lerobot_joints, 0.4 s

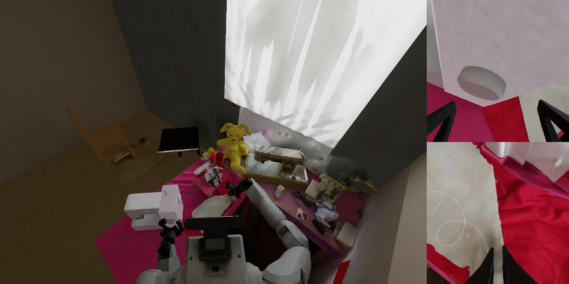R joints -30 -34 41 77 3 -23 64, 623 -133 48, 9 58 -81, 99 -16 -1, 9. L joints -36 -8 8 -138 31 45 -15, 373 252 156, 81 2 -58, 30 -87 39, 90. Camera -58 -2 1321, 70 -1 -71, -4 -100 -2
{"right_j1.pos": -29.9, "right_j2.pos": -34.1, "right_j3.pos": 41.1, "right_j4.pos": 77.3, "right_j5.pos": 2.9, "right_j6.pos": -22.6, "right_j7.pos": 64.1, "right_grip.pos": 10, "left_j1.pos": -36.3, "left_j2.pos": -8.4, "left_j3.pos": 8.3, "left_j4.pos": -137.6, "left_j5.pos": 30.7, "left_j6.pos": 45.4, "left_j7.pos": -14.9, "left_grip.pos": 100}

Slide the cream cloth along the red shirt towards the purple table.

{"right_j1.pos": -32.9, "right_j2.pos": -34.8, "right_j3.pos": 40.4, "right_j4.pos": 70.6, "right_j5.pos": 2.4, "right_j6.pos": -17.0, "right_j7.pos": 66.5, "right_grip.pos": 0, "left_j1.pos": -36.0, "left_j2.pos": -8.5, "left_j3.pos": 8.0, "left_j4.pos": -137.6, "left_j5.pos": 30.6, "left_j6.pos": 45.6, "left_j7.pos": -15.2, "left_grip.pos": 99}
